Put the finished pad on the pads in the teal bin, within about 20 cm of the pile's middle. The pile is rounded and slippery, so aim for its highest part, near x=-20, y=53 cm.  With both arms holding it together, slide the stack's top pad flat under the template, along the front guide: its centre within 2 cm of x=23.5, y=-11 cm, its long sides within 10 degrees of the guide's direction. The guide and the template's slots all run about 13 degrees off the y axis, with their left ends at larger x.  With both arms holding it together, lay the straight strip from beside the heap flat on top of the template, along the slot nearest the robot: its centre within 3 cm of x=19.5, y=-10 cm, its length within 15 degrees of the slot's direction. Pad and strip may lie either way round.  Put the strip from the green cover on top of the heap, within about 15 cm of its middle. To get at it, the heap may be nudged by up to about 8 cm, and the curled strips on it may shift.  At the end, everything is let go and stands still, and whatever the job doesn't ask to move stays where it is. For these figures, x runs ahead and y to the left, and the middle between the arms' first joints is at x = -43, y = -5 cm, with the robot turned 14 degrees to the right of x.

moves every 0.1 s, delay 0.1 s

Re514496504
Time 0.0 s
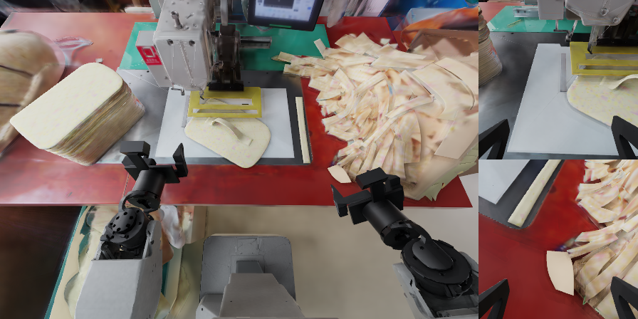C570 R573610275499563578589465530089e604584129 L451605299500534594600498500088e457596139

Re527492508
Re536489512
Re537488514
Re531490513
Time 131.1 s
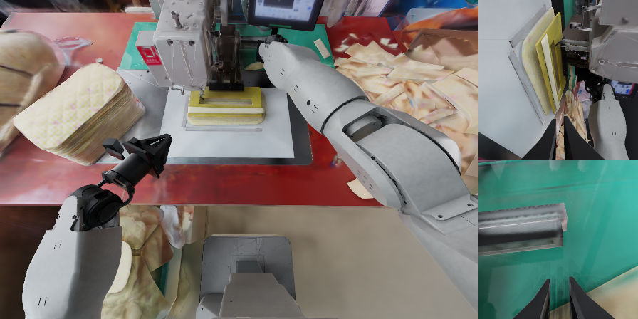C570 R530625412505562578599505490016e556565267 L454604305543531585509405530006e431597151

R499500503500498500500
hold
hold
hold
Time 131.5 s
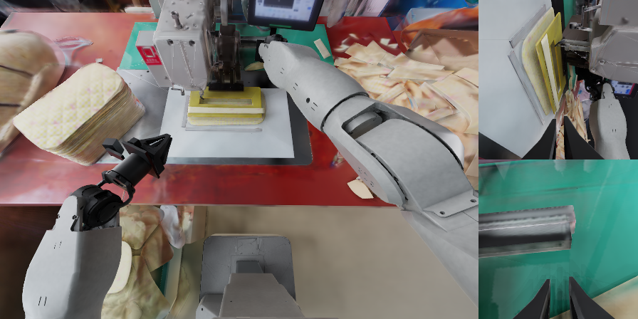C570 R530625412504562578599505491016e555563268 L454604305543531585509405530006e431597151

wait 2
R500501500
R500502499
R501505499
R501508499499501500500
R501511499
R498509499
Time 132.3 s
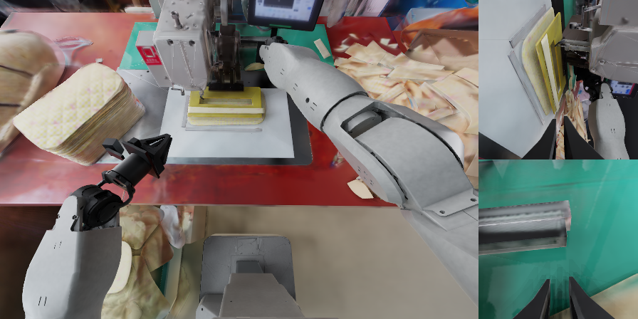C570 R532628412505562578599504490016e554563269 L454604305543531585509405530006e431597151

R497506498499501500500
R500507497
R503505496500503501500
R506505494500504501500
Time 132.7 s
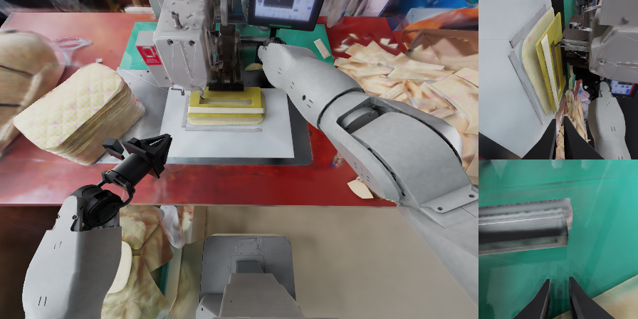C570 R531628413507562578599504488016e553562269 L454604305543531585509405530006e431597151

R509506491500505500500
R513507490500505500500
R515506490500506500500
R515506490500506500500
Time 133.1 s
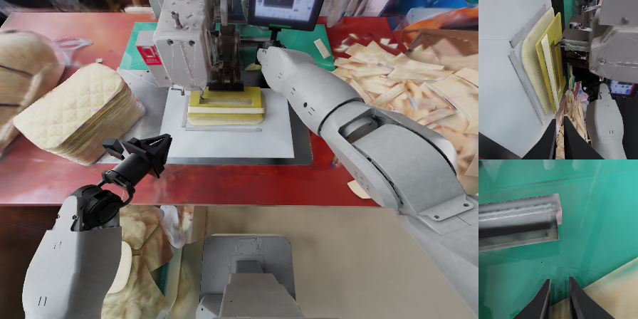C570 R534628410512561578598504482016e555566266 L454604305543531585509405530006e431597151

R511506491501505500500e513511493
R509505492502504501500e512510493
R509504493503504499500
R509506492504505499500
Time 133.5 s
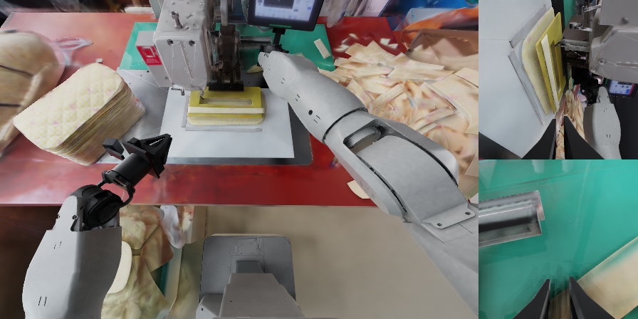C570 R538627408518558580597505475016e559570263 L454604305543531585509405530006e431597151

R504506491503503499500
R502507489501503500500
R503506491
R503506492
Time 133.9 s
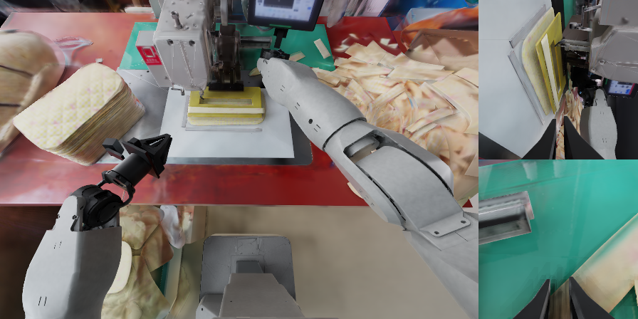C570 R537627405520555581596505473016e560573261 L454604305543531585509405530006e431597151

R504506491499502500500
R504506491
R503506492
R503506493
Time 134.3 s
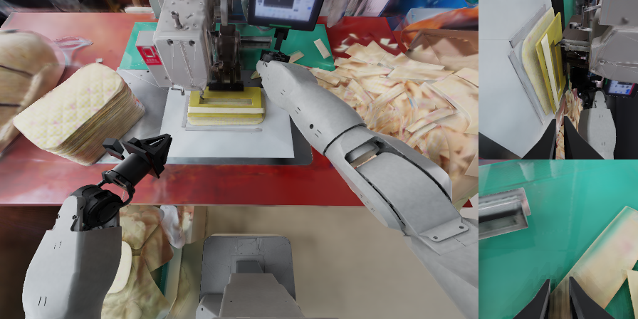C570 R538627403521555581596505472016e561575259 L454604305543531585509405530006e431597151

R504506495
R503506496
R503506497
R503506497
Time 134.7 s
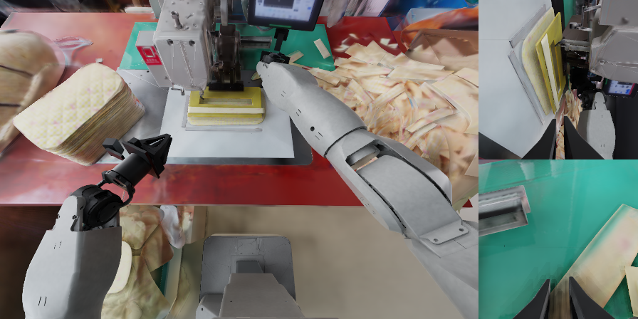C570 R538627403521555581596505471017e562576258 L454604305543531585509405530006e431597151

R503505497
R502505497
R502505498
R502504498
R501504498
R501504498
R501503498
R501503498
R501503499
R501503499
R501502499
R501502499
R501502499
R501502499
R501502499
hold
hold
R501502499
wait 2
R501501498500502500500
R502501496500503500500
R502501492499506500500
R502501489499507501500
R501501488498508501500
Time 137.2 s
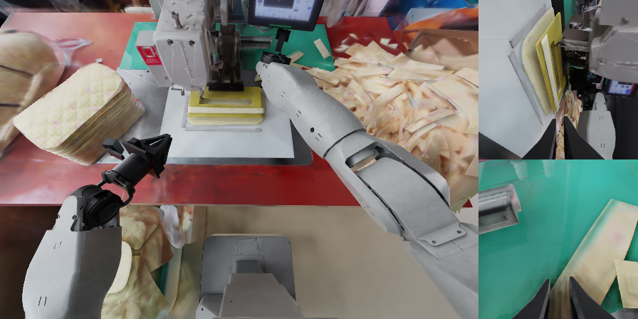C570 R540627400527556578593505465017e561577257 L454604305543531585509405530006e431597151

R501501488498508501500
R500501489499507501500
R498501491499505501500
R498498494499504501500
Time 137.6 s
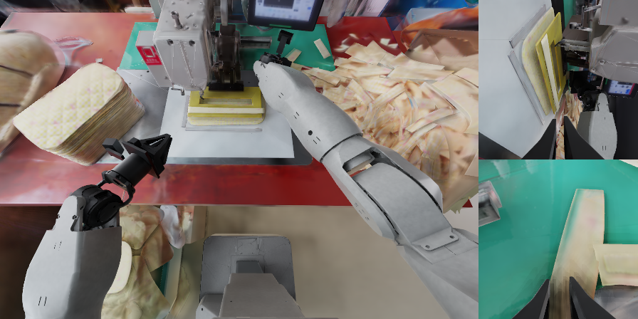C570 R542627397534558574590504456017e560578256 L454604305543531585509405530006e431597151

R496495496499503501500
R494492499499502502500
R494489500500502502500e490500499
R493488502e489500499
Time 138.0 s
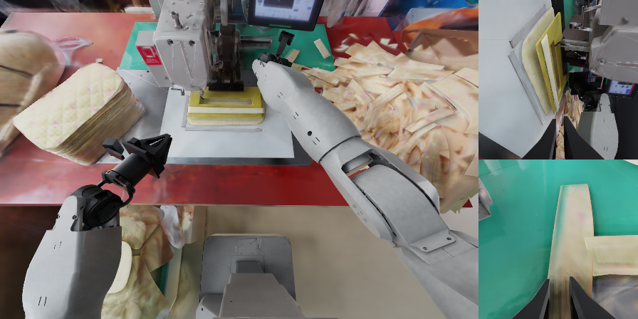C570 R543627395536561571588504452017e559579255 L454604305543531585509405530006e431597151

R492488502
R491487504502500501500
R493488504
R494488502502502501514
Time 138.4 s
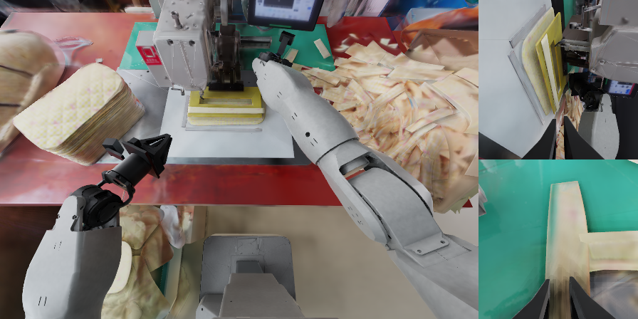C570 R543627394537561570587503451017e557579254 L454604305543531585509405530006e431597151

R495488500502503501514
R494488499502503502524
R492488499502503503517
R492488499502503503525e488502496
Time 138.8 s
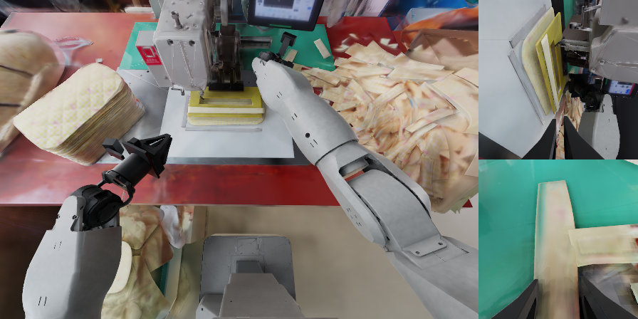C570 R545627391541563566584502446045e556580253 L454604305543531585509405530006e431597151

R491488499502502502517e486502495
R488489500502501502514
R488488502503500502506
R490488505503500502500
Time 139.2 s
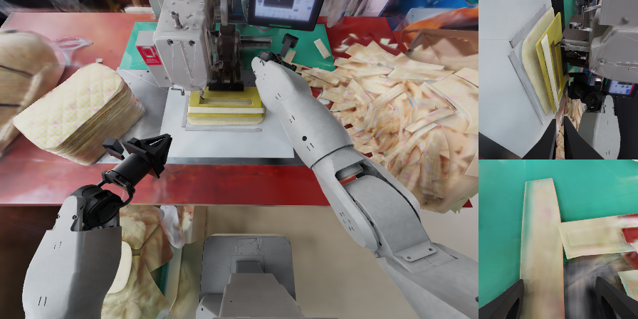C570 R544627389542564564582502443065e554581251 L454604305543531585509405530006e431597151

R492488506503500501500
R493488506503500501500
R493487507503499501500
R494488506503499501500
R496490505
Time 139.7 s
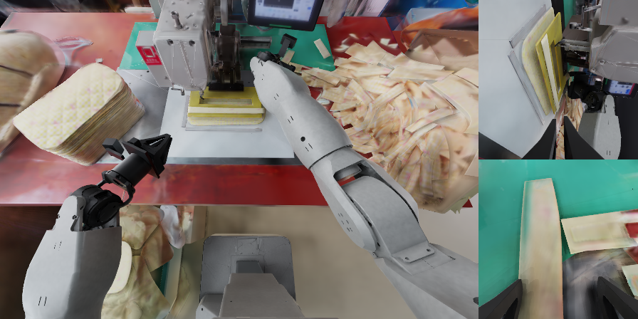C570 R543627389542564564582503443065e553581251 L454604305543531585509405530006e431597151

R498492504
R499495503
R500496502
R500497502
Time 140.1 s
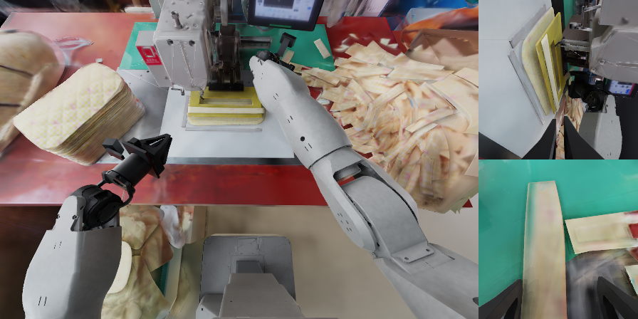C570 R542626389541564565583504444065e553581251 L454604305543531585509405530006e431597151

R500498501
hold
hold
hold
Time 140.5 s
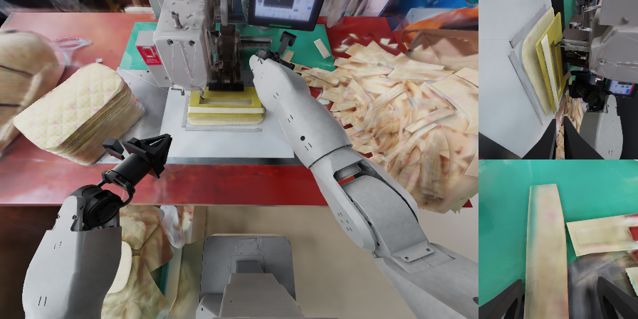C570 R542625390541563565583505444065e553581251 L454604305543531585509405530006e431597151

R498500499
R496501498
R491502497499498500500
R486502495499497501500
R487503495
R489507495499498500500e490502495
R494512496e490501496
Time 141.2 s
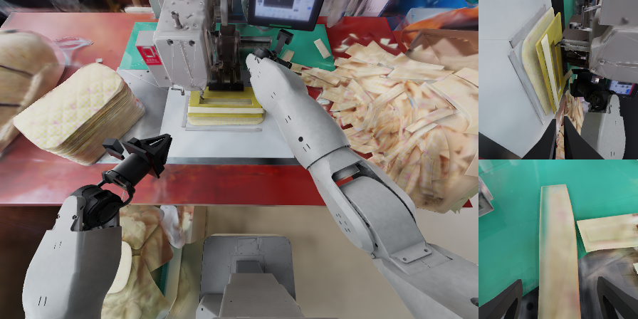C570 R538624390539563567584505446065e552581251 L454604305543531585509405530006e431597151

R496515496
R498513497498500501492
R500510498499500500492
R500506499500500500483
